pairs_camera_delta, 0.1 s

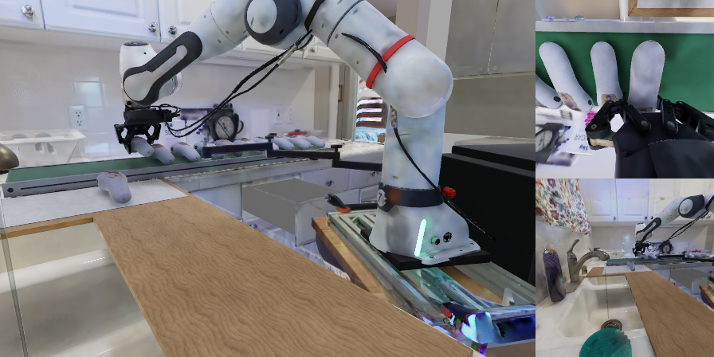R -437 -98 1073, -20 81 55, -81 18 -56, 61. Camera 237, 0 -97 -22

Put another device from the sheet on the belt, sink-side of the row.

position x=-11 y=+16 z=+9 rotation rx=+0.5 ry=-0.7 rz=+0.7 grip=-40
